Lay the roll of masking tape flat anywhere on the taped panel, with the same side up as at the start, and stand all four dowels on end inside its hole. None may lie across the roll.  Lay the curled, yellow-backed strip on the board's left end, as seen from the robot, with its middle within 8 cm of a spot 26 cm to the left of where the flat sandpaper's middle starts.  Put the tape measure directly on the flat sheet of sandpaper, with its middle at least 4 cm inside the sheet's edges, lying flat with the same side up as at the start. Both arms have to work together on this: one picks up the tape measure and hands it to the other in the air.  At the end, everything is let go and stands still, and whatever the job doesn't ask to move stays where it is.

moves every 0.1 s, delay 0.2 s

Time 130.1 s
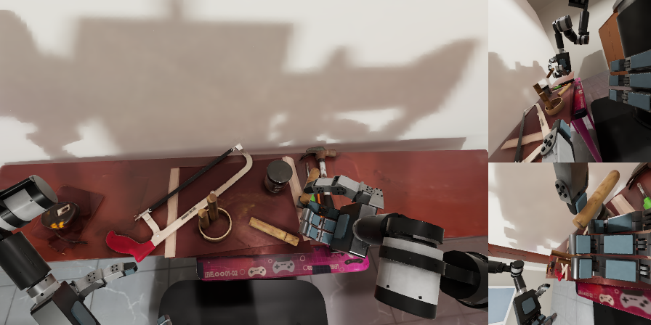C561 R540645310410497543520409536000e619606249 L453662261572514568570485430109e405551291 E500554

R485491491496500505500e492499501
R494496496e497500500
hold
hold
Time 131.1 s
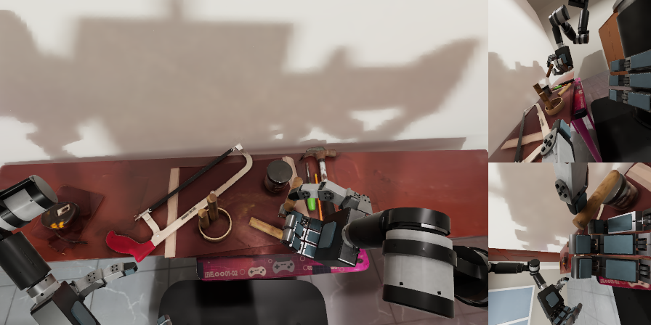C561 R530641304411492545531417547000e613605251 L453662261572514568570485430109e405551291 E500554

R467518493479505513500e485495506
R461514492476508516500e484494507
R458509491474510518500e483493508
R457503493474511519500e483492507
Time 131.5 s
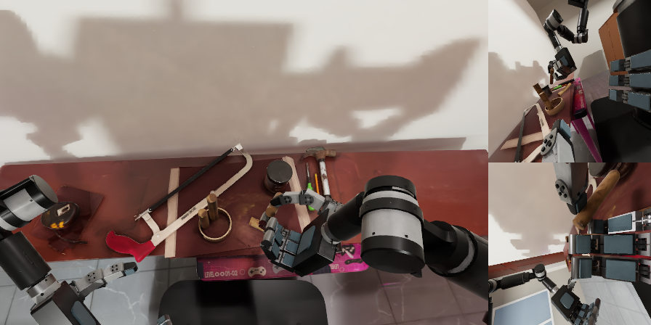C561 R519648302415492552545437563000e609604253 L453662261572514568570485430109e405551291 E500554

R459497495475513518500e483492507
R462493498476513517500e484492506
R468491500480512514500e486493505
R476492501485510511500e490495503
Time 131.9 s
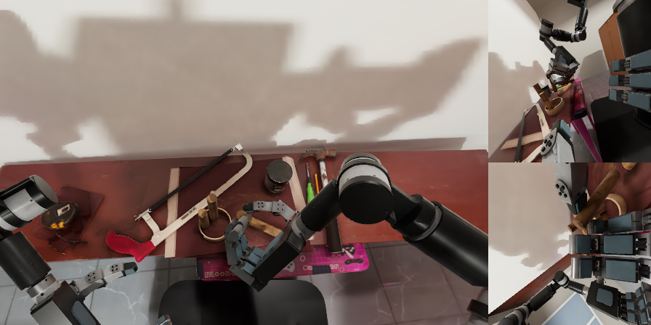C561 R502649299428495569568477570000e602601255 L453662261572514568570485430109e405551291 E500554

R486494501491505507500e494497502
R495498501496502502500e497498502
hold
hold
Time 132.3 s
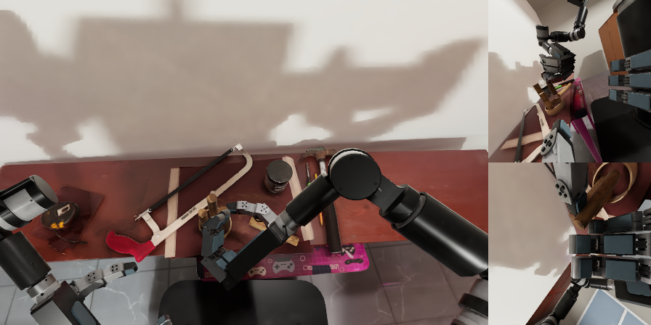C561 R494646300437500577577500563000e598599257 L453662261572514568570485430109e405551291 E500554

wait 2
R496504502e496498502
R492512507e489493505
R491513507e488491505
R495506504e493495503
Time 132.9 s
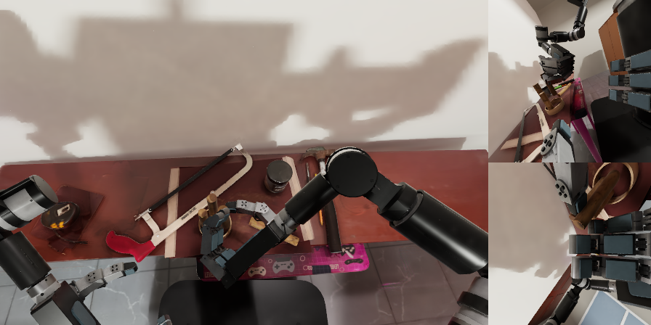C561 R493648301437501578578500563000e597598257 L453662261572514568570485430109e405551291 E500554

hold
hold
hold
hold
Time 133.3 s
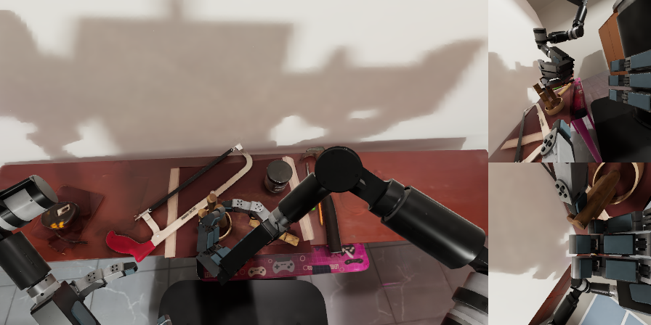C561 R491651302437501578578500563000e594596258 L453662261572514568570485430109e405551291 E500554

R500506500e499500500
R499517500e495498500
R500520500e494498499
R500510500e497499500
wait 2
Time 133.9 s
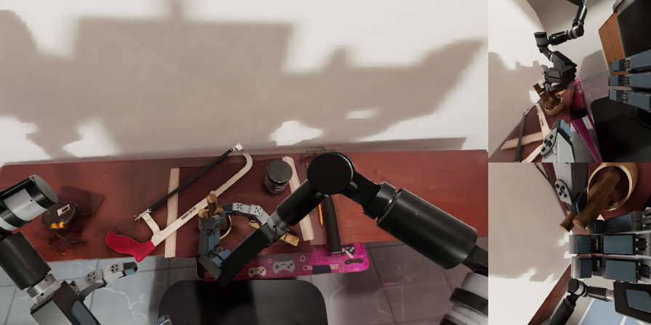C561 R491657302437501578578499563000e593596258 L453662261572514568570485430109e405551291 E500554

hold
hold
R502504502e499499501
R505511505e498497504
R506512506e498496504
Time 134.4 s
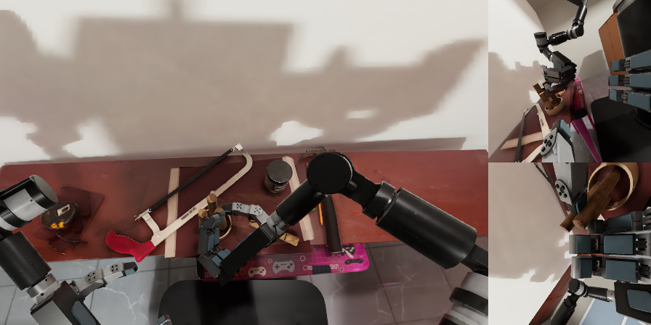C561 R491657302437501578578500563000e593595258 L453662261572514568570485430109e405551291 E500554

R504506504e499498502
hold
hold
hold
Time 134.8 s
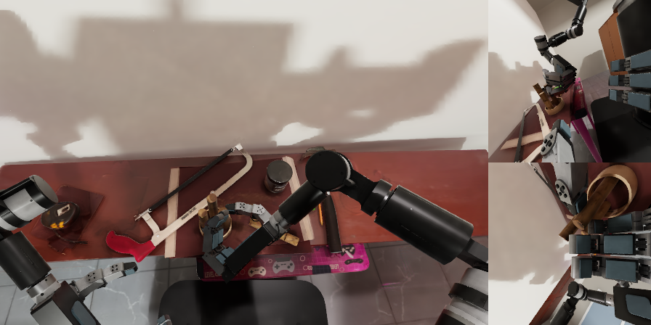C561 R493660304437501578578499563000e592594259 L453662261572514568570485430109e405551291 E500554

hold
R499500499500500500540
R500500500500500500540
R500500500500500500520
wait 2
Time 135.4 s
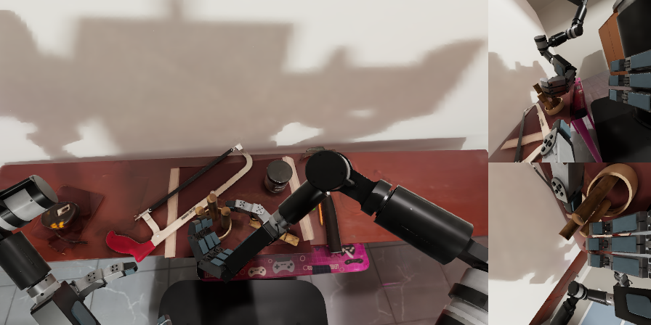C561 R493660304437500577577500563043e592594259 L453662261572514568570485430109e405551291 E500554

hold
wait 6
R502499498e503503499
R507497494e511509495
R513495490e520516490
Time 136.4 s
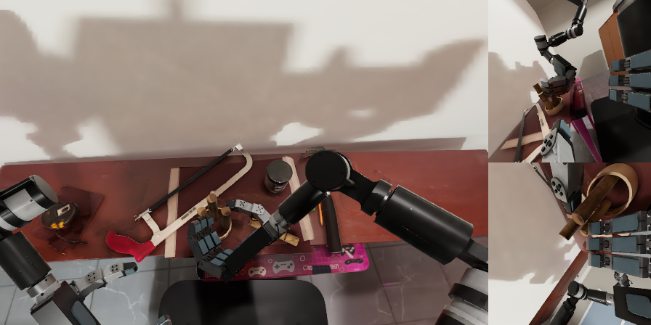C561 R493659304437500578578500563044e593595259 L453662261572514568570485430109e405551291 E500554

R518494486e524518487
R518493485e524517486
R513496489e516511490
R506499495e507504496
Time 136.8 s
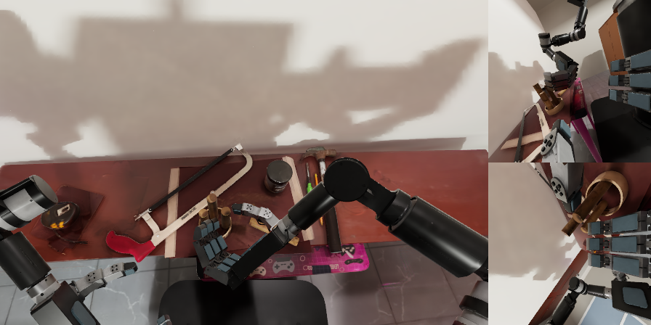C561 R498656299437500578578500563044e600600255 L453662261572514568570485430109e405551291 E500554

hold
hold
hold
hold
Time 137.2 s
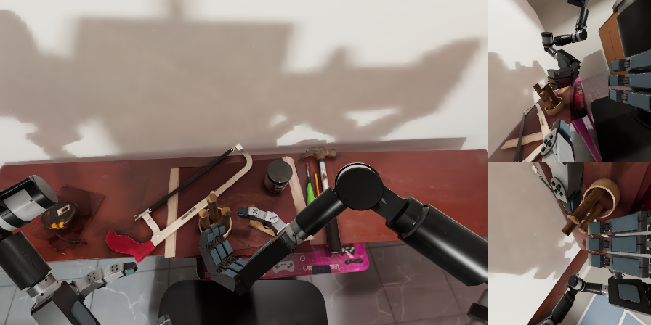C561 R500655298437500578578500563044e603602253 L453662261572514568570485430109e405551291 E500554

R501500499503497499500e500499501
R503501496510490496500e501498503
R506501491519481492500e502497505
R511502487527473488500e503496507
R517505485533465484500e504495508
R523508484536460480500e503494510
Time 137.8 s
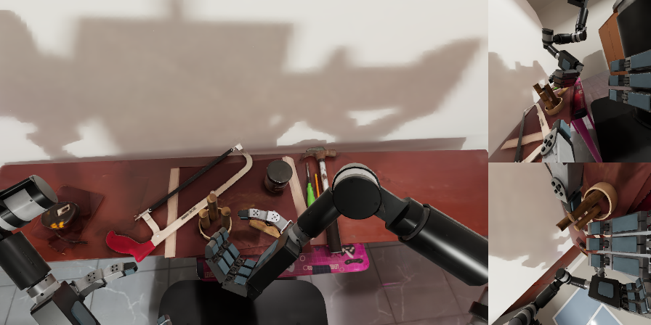C561 R502656294419490557558475578044e604601255 L453662261572514568570485430109e405551291 E500554

R528508485537457478500e504493510
R532507487536456476500e504493510
R536505491534457475500e503494509
R536502493532460475500e503495508
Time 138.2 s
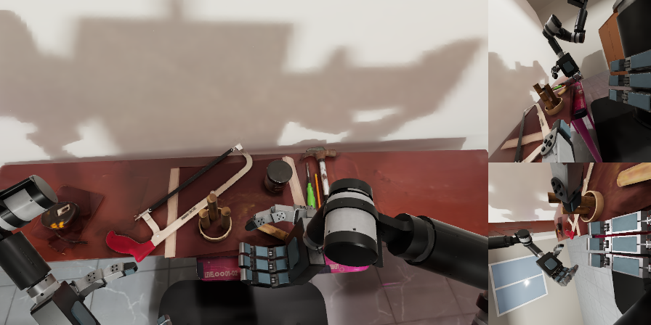C561 R513659287400504493492425566044e606599259 L453662261572514568570485430109e405551291 E500554

R535498496529465476500e503495507
R531495497524470479500e503496506
R525494498520476482500e502497504
R518495498515483487500e501498503
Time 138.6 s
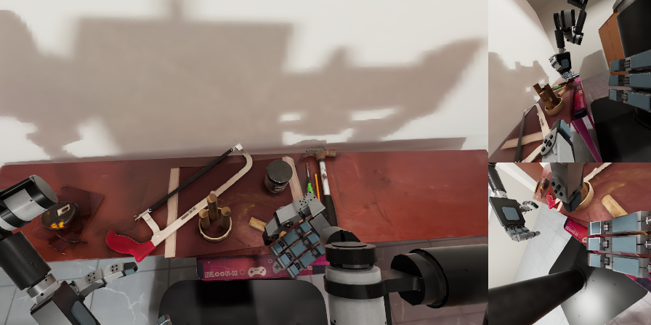C561 R526659284421543457446418519044e607597262 L453662261572514568570485430109e405551291 E500554

R511496499508490493500e502499502
R505498500503496497500e501500501
hold
hold
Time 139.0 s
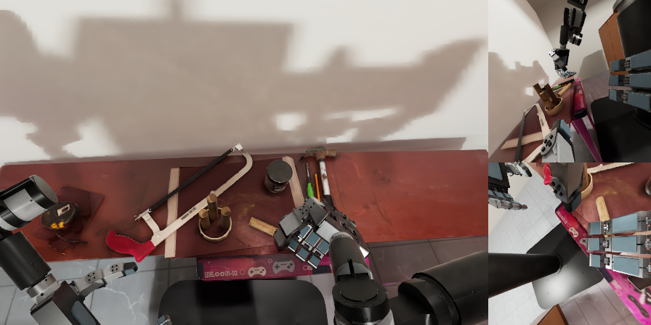C561 R533657284439562451432427491044e607596263 L453662261572514568570485430109e405551291 E500554

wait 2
R501502502502499499500e500500500
R505507510507496496500e500500500
R510512518515491492500e501500501
R512513524521487489500e501500501
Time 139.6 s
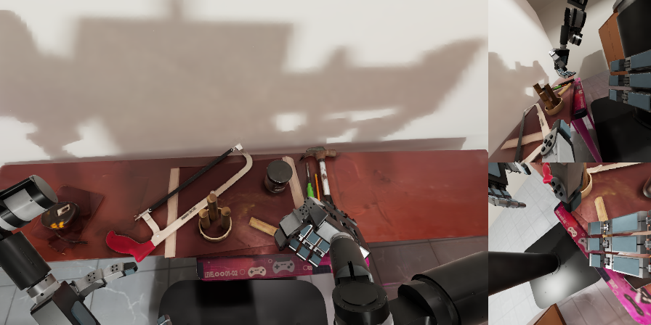C561 R534658285443566452430430486044e607596263 L453662261572514568570485430109e405551291 E500554

R512513526525482486500e502500501
R510512524527478485500e503500501
R507511518527475485500e504501501
R504510510525473485500e504502500
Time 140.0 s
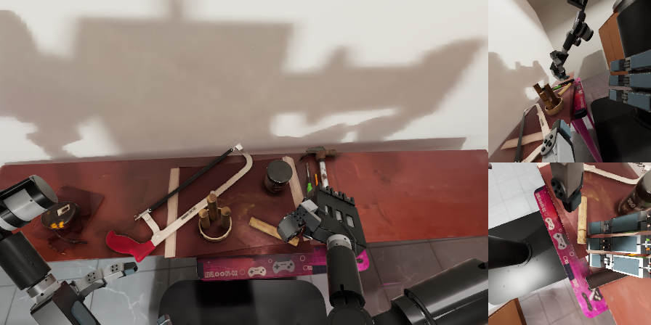C561 R539664295468589468428455447044e608596263 L453662262572514568570485430109e405551291 E500554

R501510503522473486500e505502500
R500511497519476487500e504502500
R500510494514481490500e503502499
R499506494507488494500e503501500
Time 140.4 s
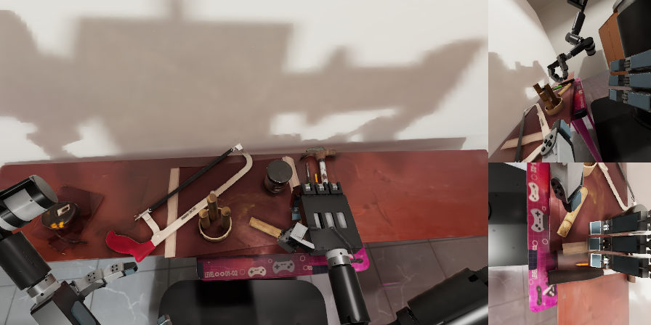C561 R540668297495600493450492414044e610597263 L453662262572514568570485430109e405551291 E500554

R500502498503495498500e502500501
hold
hold
hold
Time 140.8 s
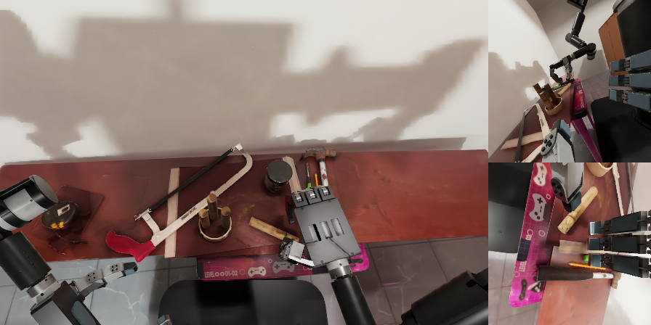C561 R539670296500600500459500409044e610597263 L453662262572514568570485430109e405551291 E500554

hold
R501510499e499503496
R503529498e495510485
R506541496e493515478
R505533496e494512481
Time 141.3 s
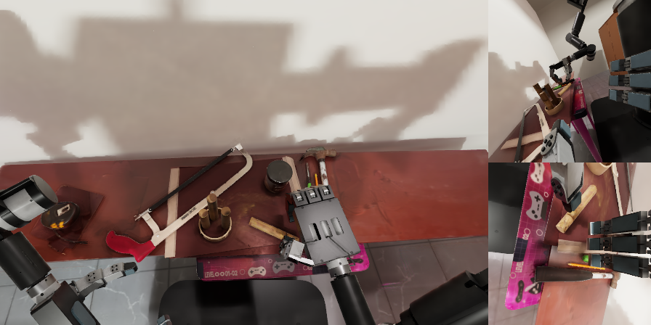C561 R540672297499600501459501409044e610598262 L453662261572514568570485430109e405551291 E500554

R502515498e498505491
R501504498
hold
hold
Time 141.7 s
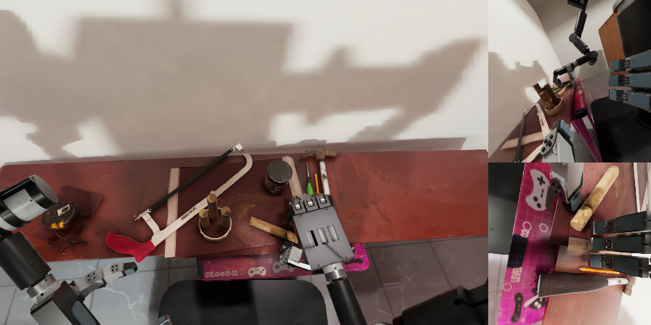C561 R541682296500600501459501409044e608602256 L453662261572514568570485430109e405551291 E500554

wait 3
R500500501e501499501
R501500503e501499502
R501500503e501499502
R501500502e501500501
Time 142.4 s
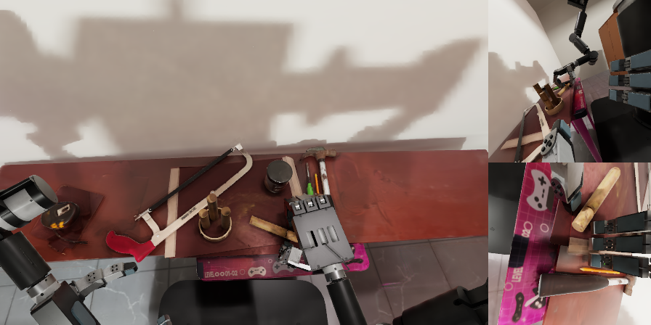C561 R541682296500600501459501409044e608602256 L453662261572514568570485430109e405551291 E500554

hold
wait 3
R500500501500500500492
R500500501500500500492
R500499501500500500484
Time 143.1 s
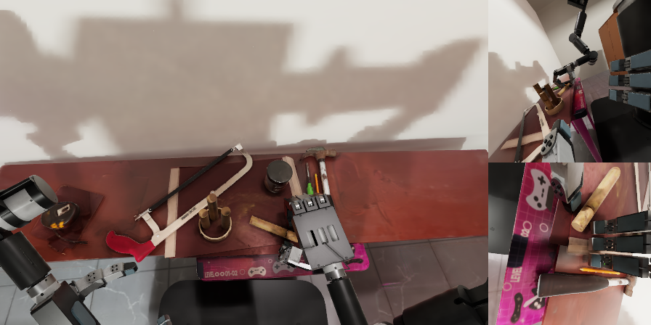C561 R541682296500600501460500409039e608602256 L453662261572514568570485430109e405551291 E500554

R500499500500500500484
R500500500500500500490
R500500500500500500488
hold
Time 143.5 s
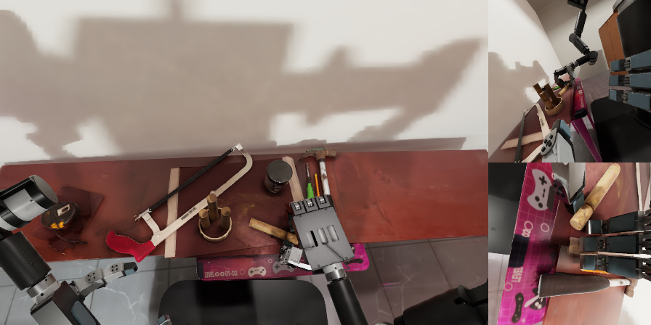C561 R541683296500600500460500408000e608602256 L453662261572514568570485430109e405551291 E500554

R500500500500500500496
hold
hold
hold
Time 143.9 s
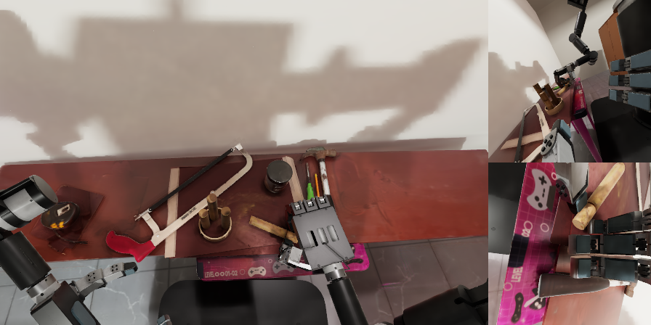C561 R541683296500600500460500408000e608602256 L453662261572514568570485430109e405551291 E500554

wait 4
R500492500e503497505
R500475500e508491516
R500470501e509489518
R500483502e505494509
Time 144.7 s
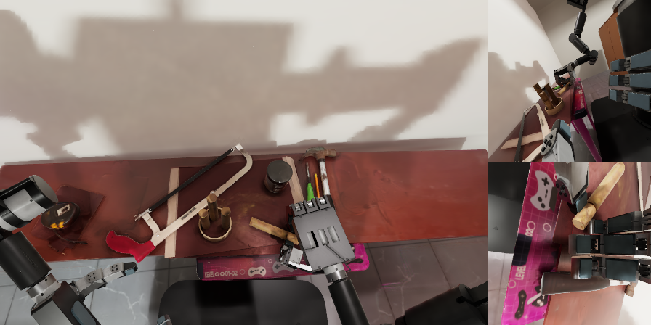C561 R542681295501600499460500408000e609601257 L453662262572514568570485430109e405551291 E500554

R500496501
hold
hold
hold
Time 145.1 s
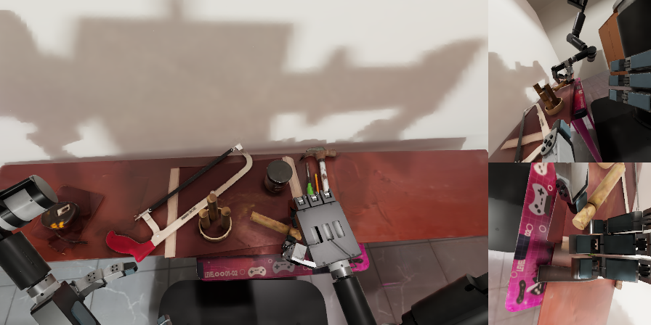C561 R542674296500600500460500408000e611598262 L453662262572514568570485430109e405551291 E500554

R497497505500498501500e503498503
R487487516500494504500e510492512
R477473528501488507500e520484522
R471457537504483508500e529477528
R470443539506479507500e535471530
R474434537508478506500e539466528
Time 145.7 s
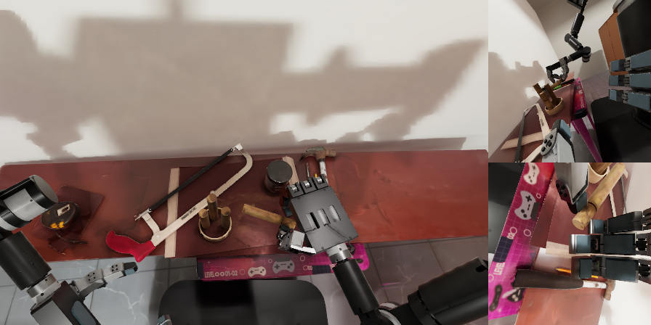C561 R535667304493600501472499404000e617594268 L453662262572514568570485430109e405551291 E500554

R482432531510479503500e539466523
R491438524511482500500e535469517
R497451516510486499500e528475511
R500471509507492499500e517485505
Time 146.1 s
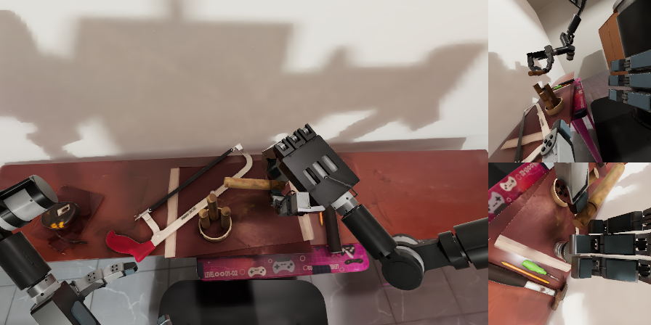C561 R524637318485598510505511401000e632581279 L453662262572514568570485430109e405551291 E500554

R500489504503497499500e507495502
hold
hold
hold
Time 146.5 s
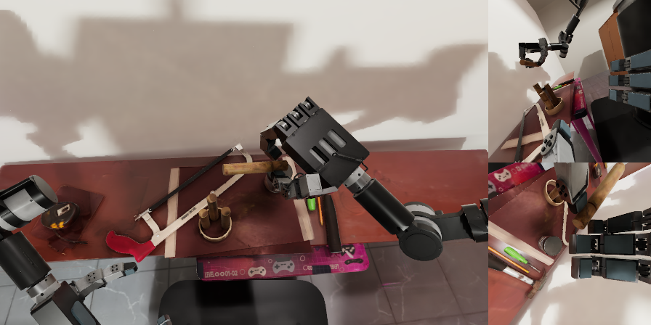C561 R524629321485598515512517402000e638575281 L453662261572514568570485430109e405551291 E500554

hold
R498500498501499500500e500500500
R491501491501496498500e497500501
R482503482502491496500e494501501
R473504474504487494500e490501501
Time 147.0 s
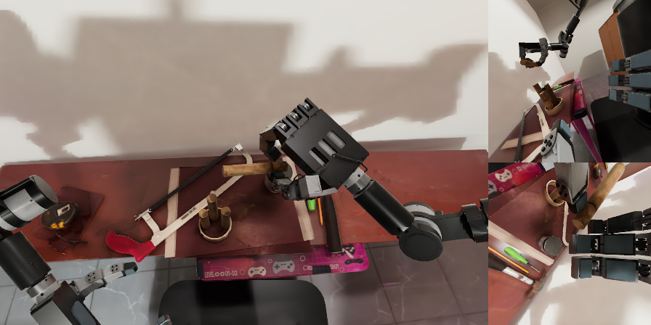C561 R523629320485598515514518403000e638576281 L453662262572514568570485430109e405551291 E500554

R468505467506484492500e486502502
R465507461507482490500e483502502
R464510456509480489500e480502502
R465513453512478487500e478502502
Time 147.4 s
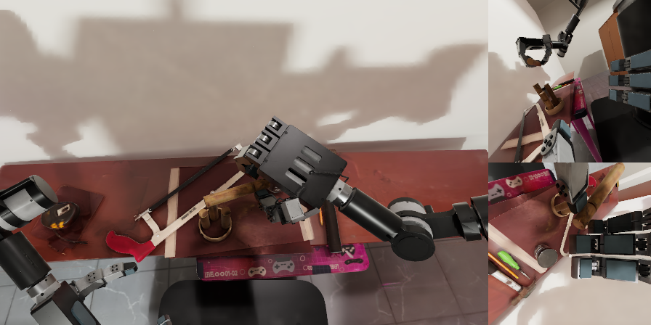C561 R510632306493598521538522410000e632576282 L453662262572514568570485430109e405551291 E500554

R469516454514477485500e477502501
R473518458516478484500e475502500
R478521463519479483500e474502500
R482521470521480483500e473501499
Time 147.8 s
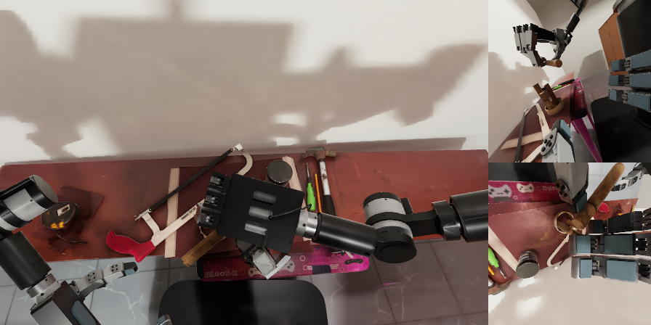C561 R499638289502593536566526429000e624577282 L453662262572514568570485430109e405551291 E500554

R486520480523481483500e473500498
R488517490524483482500e473500497
R490514499525486483500e473500496
R492509508526489484500e474500495
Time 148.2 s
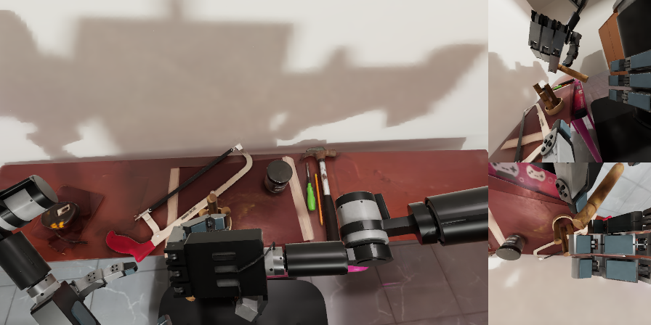C561 R492646278509575566589524460000e613577281 L453662262572514568570485430109e405551291 E500554

R493504514525491485500e475499495
R494498518524493486500e476498495
R494493522523495488500e478499494
R494488524522497490500e480499494
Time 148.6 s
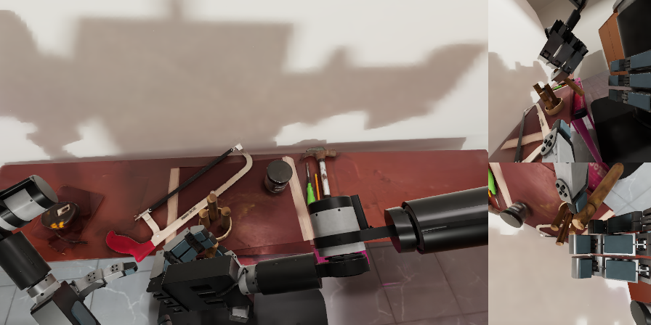C561 R489650282511543590598513482000e603577279 L453662262572514568570485430109e405551291 E500554

R495486522519499491500e482499494
R496485519516500493500e485499495
R497487516513500495500e488499496
R497489512510500496500e491499497
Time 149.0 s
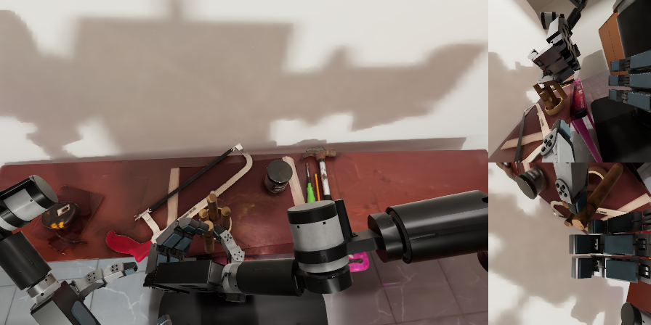C561 R487644293512509599599502488000e595576277 L453662262572514568570485430109e405551291 E500554

R499493506505501498500e495500498
R499498502e498500499
R500500501
hold
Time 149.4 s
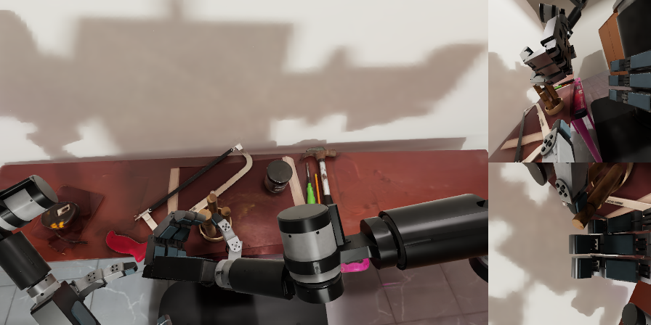C561 R486641296512500599599500488000e592576275 L453662262572514568570485430109e405551291 E500554

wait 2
R501506504500500501500e503503499
R504517510499500503500e509510498
R506520511499500504500e511511497
R504512506e506506498
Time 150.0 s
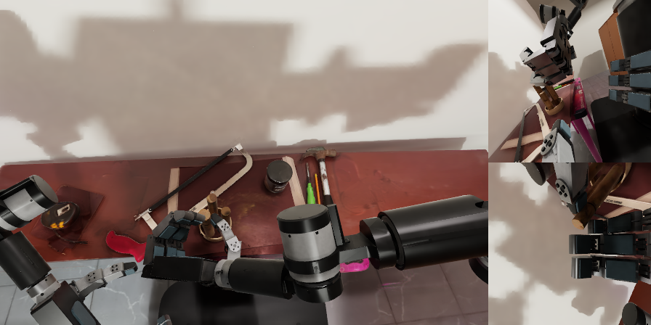C561 R486643297512501599599502488000e592577275 L453662262572514568570485430109e405551291 E500554

R501503502
hold
hold
hold
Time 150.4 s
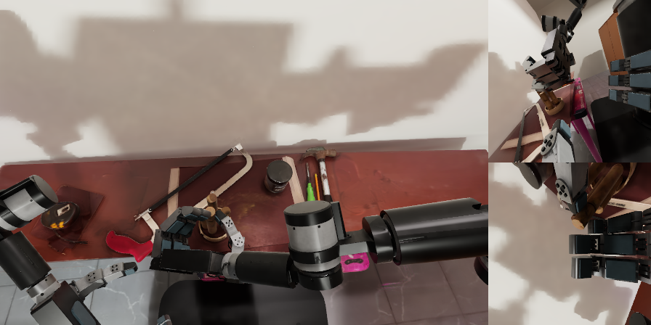C561 R488647300513502599599504487000e594581273 L453662262572514568570485430109e405551291 E500554

R499507500500502500500e497507494
R497521499500505500500e491517482
R496525496500505500500e489519479
R497513496e494510489
R499503498
hold
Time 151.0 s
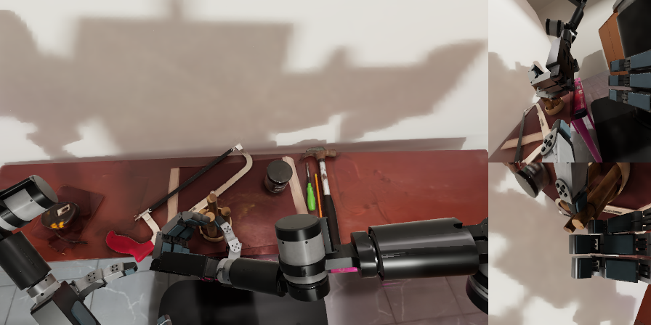C561 R487655299518501598598504482000e592585269 L453662262572514568570485430109e405551291 E500554

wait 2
R500500500500500500540
R500500500500500500540
R500500500500500500520
hold
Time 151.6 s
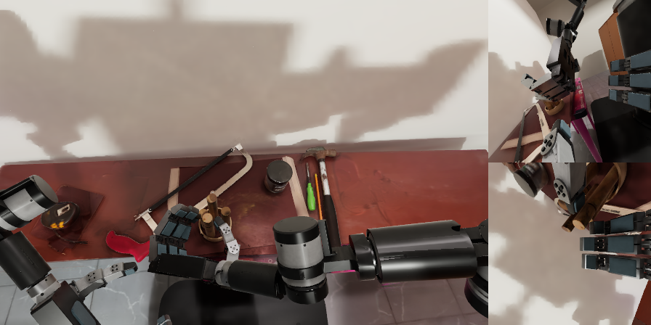C561 R486654299518501598598504482042e591585268 L453662262572514568570485430109e405551291 E500554

hold
hold
hold
hold
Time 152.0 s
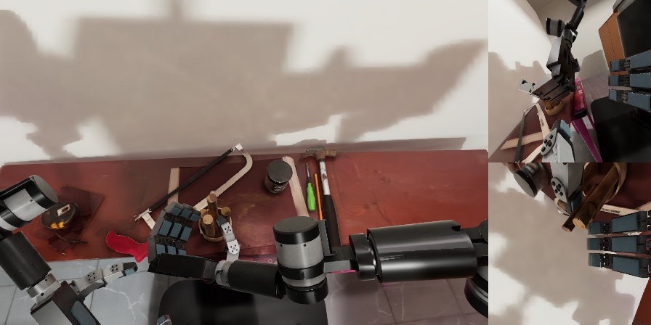C561 R486654299518501598598504482044e592585268 L453662261572514568570485430109e405551291 E500554

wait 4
R499498497
R498497493
R499497491
R499497492
R499497493
R499498494e504511491
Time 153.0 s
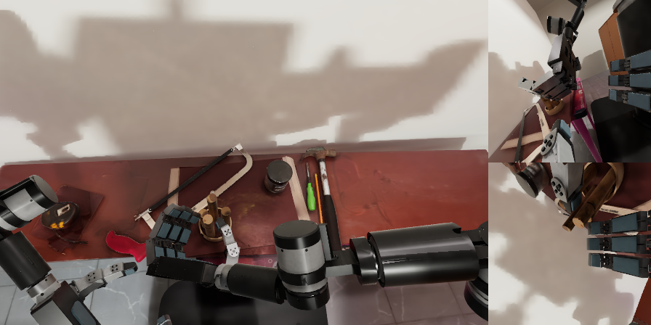C561 R486653297518501598598504482044e592586267 L453662261572514568570485430109e405551291 E500554

R499499495e504512490
R500501493
R499499495
R499498496
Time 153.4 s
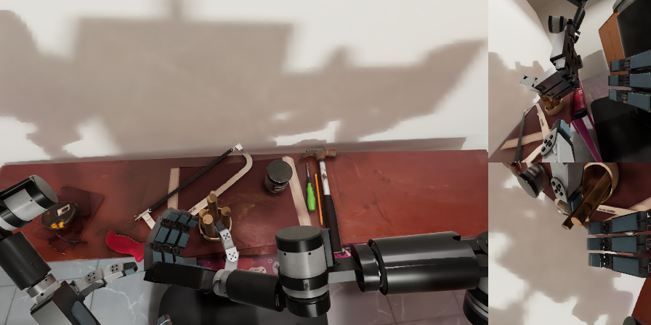C561 R486652294518502598598504482044e593589265 L453662261572514568570485430109e405551291 E500554

R499498496
R500499496
R500499497e503508493
R499499497e503508493
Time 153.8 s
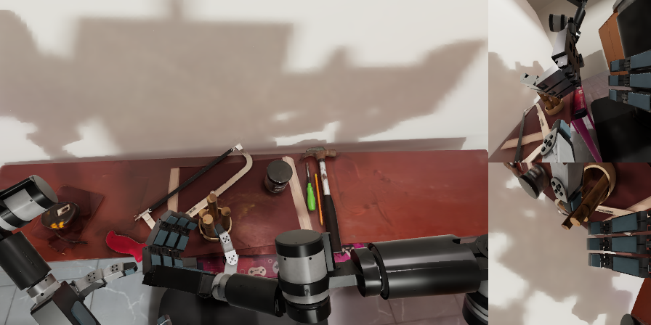C561 R486652293518501598598504482044e593590264 L453662261572514568570485430109e405551291 E500554

R500500497
R500499497
R500499498
R499499497
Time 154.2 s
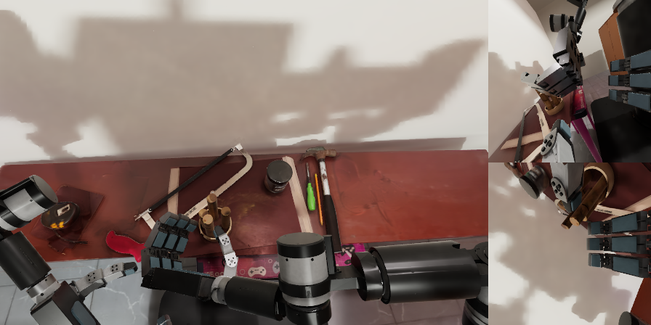C561 R485651291518501598598504482044e593592262 L453662261572514568570485430109e405551291 E500554

R500500498
R500499498e502506494
R500499498e502507493
R500500497
